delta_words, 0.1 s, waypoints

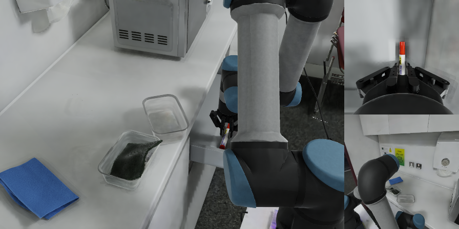R 194 944 1045, 0 100 0, 95 0 -32, 16. Camera 786, 0 64 77, 100 0 0

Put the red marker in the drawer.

R up 3 open 40
